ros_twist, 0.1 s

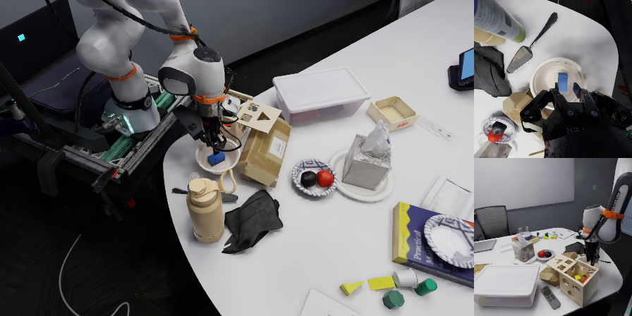R 321 -27 77, 1 -7 -100, -85 52 -4, 43. Camera 662 -571 834, -26 56 -79, 91 42 0

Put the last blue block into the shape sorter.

twist: {linear: {x: 0.006, y: 0.009, z: -0.069}, angular: {x: 0.00, y: 0.00, z: 0.00}}
gripper: {position: 0.038}
